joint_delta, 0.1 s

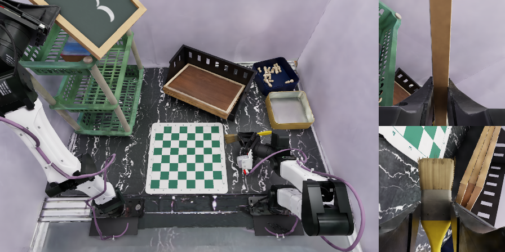R joints 0 63 11 10 -52 -112, 259 -191 74, 46 79 -41, 38 24 89, 37. L joints 27 92 148 -47 37 -55, 325 339 625, 98 -17 14, -21 -62 75, 14. Camera -183 15 948, 50 1 -86, -1 -100 -2

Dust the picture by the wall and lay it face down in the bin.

R500500500500500500463 L461505529382522550486
